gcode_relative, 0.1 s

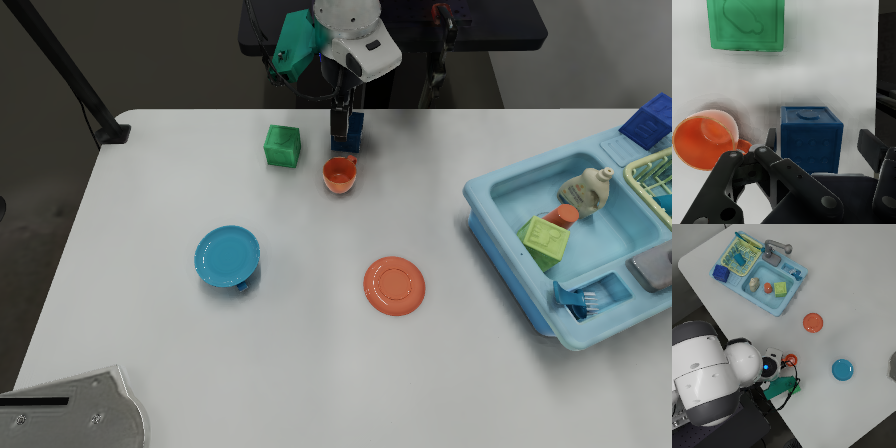R 334 -118 45, -3 -1 -100, -99 17 3, 80. Camera 813 -144 558, -46 1 -89, 3 100 0

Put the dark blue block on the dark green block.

G91 G1 X-0.4 Y0.1 Z0.2 A0.0 B0.0 C0.0 S80.1
